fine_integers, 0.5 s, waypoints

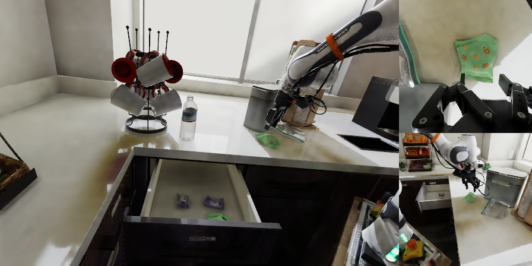R 484 -154 75, 17 1 -99, 1 100 1, 65. Camera 172 682 369, 60 -69 -41, -71 -69 12
48391,-15351,7534,164,29709,202,6499

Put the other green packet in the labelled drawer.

50786,-15914,2120,-354,29009,41,8812
